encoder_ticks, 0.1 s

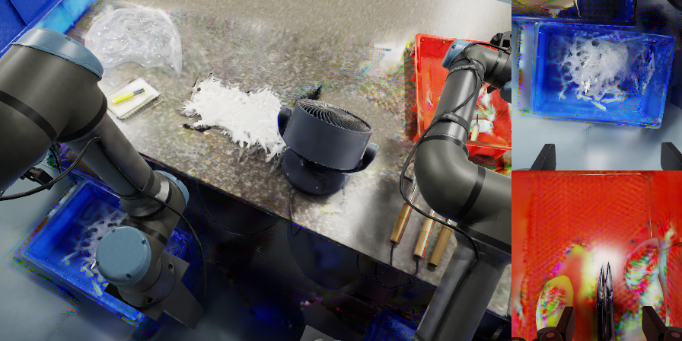R joints -91 -154 -31 -69 96 -17, 939 -370 91, 29 9 -95, 29 -96 0, 60. L joints 6 -101 -130 -38 91 91, 84 690 14, 0 0 -100, 9 -100 0, 88. Camera -69 -102 1022, 42 21 -88, 45 -89 0
1014,297,1690,1258,3137,1850,60,2116,900,565,1619,3087,3079,88

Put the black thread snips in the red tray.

1014,300,1718,1227,3137,1850,60,2116,900,565,1619,3087,3079,87
